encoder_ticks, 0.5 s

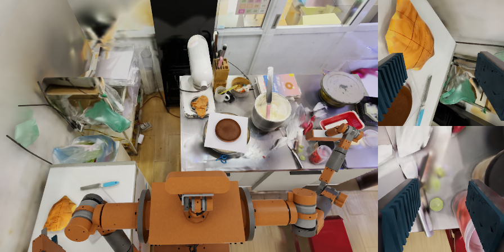R joints 123 -45 -71 -67 29 101 -26, 454 -742 161, 24 -7 -97, -8 -99 5, 38. L joints -53 -109 -13 -126 -87 72 -41, -32 671 210, 66 51 -55, 43 34 84, 60. Camera -93 27 1368, 48 -2 -88, -2 -100 1
3446,1538,1235,1288,2382,3192,1747,38,1449,805,1899,616,1064,2863,1585,60

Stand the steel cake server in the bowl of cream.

3364,1493,1152,1262,2396,3163,1615,38,1449,805,1899,616,1064,2863,1585,59
